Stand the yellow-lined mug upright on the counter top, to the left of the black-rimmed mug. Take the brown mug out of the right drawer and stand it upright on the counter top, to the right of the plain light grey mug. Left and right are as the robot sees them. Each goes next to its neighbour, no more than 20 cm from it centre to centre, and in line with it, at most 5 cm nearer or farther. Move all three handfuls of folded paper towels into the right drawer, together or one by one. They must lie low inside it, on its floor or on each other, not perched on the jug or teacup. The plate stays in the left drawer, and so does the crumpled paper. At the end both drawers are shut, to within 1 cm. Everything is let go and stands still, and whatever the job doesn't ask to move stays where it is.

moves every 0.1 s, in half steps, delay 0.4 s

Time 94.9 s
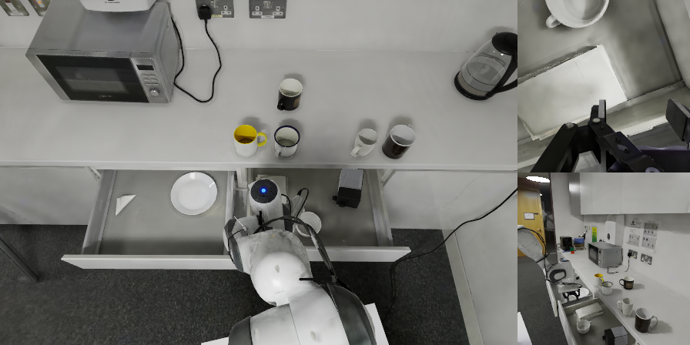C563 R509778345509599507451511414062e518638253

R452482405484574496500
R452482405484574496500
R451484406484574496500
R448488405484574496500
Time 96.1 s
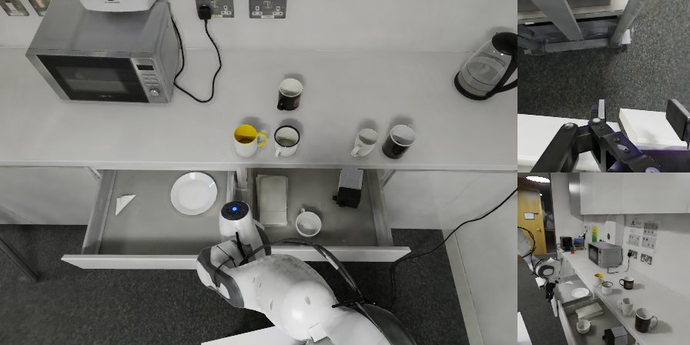C563 R484779301497596472400495495062e527634245

R502526536506500490500
R499510535506500494500
R497502532
R498502529
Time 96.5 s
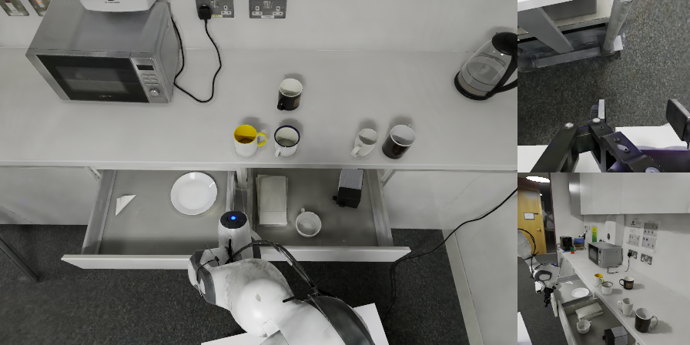C563 R482790299498596471400498500062e515637247

R501504522
R504504516
R506504510
R505502504
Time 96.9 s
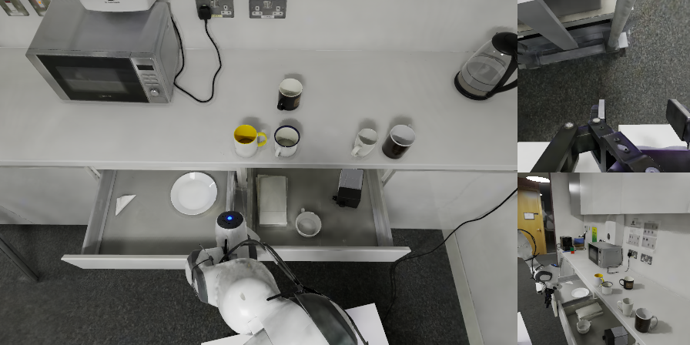C563 R481790301499596472400499500062e511638248

hold
hold
hold
hold
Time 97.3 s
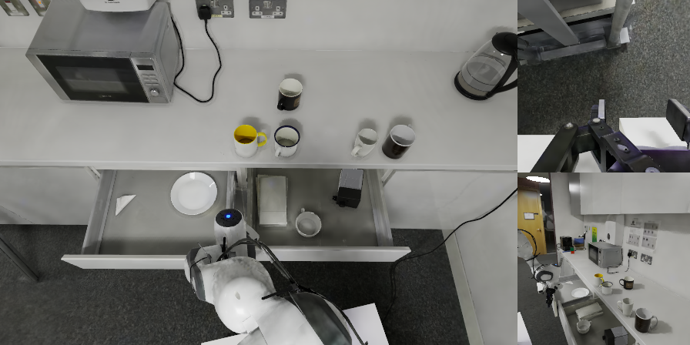C563 R482791303501596473400501500062e509639248

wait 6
R498498513
R498498529
R498498536
R501502538
R504506535
R505508529498500497500
R503508533501500497500
